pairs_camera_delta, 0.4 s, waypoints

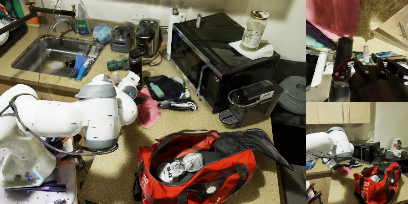R -173 -101 1427, -19 -17 97, -97 20 -16, 58. Camera 1059, 0 -68 -73

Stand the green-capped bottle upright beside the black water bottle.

position x=+69 y=+21 z=-41 rotation rx=-19.4 ry=+0.1 rz=-10.9 grip=-1
